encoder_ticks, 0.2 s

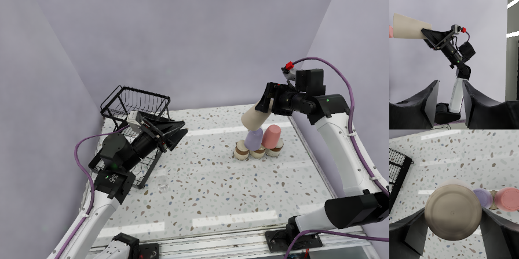R joints 3 84 100 -50 -11 16, 388 -241 353, 79 23 -57, 4 -94 -32, 68. L joints -22 57 54 9 27 -95, 265 77 428, 64 -76 9, -3 10 99, 34. Camera -108 56 873, 63 -3 -78, -9 -100 -3
2080,3009,3181,1476,1928,2226,68,1793,2695,2661,2154,2354,966,34

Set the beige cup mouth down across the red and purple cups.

2070,3078,3292,1352,2029,2105,28,1794,2694,2659,2158,2355,968,34
